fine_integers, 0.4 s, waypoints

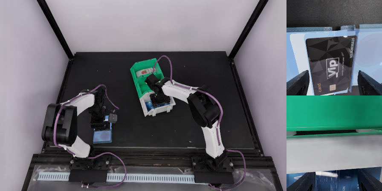R 344 -53 33, 20 -1 -98, 28 -96 7, 49. L 201 273 34, -16 -1 -99, -98 -7 16, 57. Camera -170 11 970, 51 3 -86, 2 -100 -2
34427,-5335,3332,30505,4471,3099,4922,20083,27346,3449,22093,-20596,-1674,5725

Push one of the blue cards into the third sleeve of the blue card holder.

34330,-4968,3535,30736,4596,3041,4248,20126,27331,3525,22137,-20637,-1586,5197
